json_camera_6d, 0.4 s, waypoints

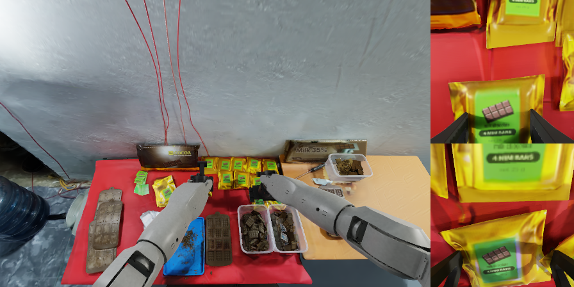R 219 268 1030, -2 56 83, 100 -1 4, 82. L -61 198 1030, -1 20 98, 100 0 1, 56. Base. Camera 1018, 2 -56 -83
{"right": {"position": [0.219, 0.268, 1.030], "rotation": [-0.031, -0.827, 0.562, 0.999, -0.012, 0.037], "gripper": 0.082}, "left": {"position": [-0.061, 0.198, 1.030], "rotation": [0.003, -0.980, 0.200, 1.000, 0.005, 0.010], "gripper": 0.056}, "base": [0.000, 0.000, 0.000]}

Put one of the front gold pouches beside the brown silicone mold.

{"right": {"position": [0.211, 0.275, 1.033], "rotation": [-0.046, -0.825, 0.564, 0.998, -0.020, 0.052], "gripper": 0.042}, "left": {"position": [-0.099, 0.279, 1.009], "rotation": [-0.022, -0.975, 0.220, 0.999, -0.012, 0.045], "gripper": 0.042}, "base": [0.000, 0.000, 0.000]}
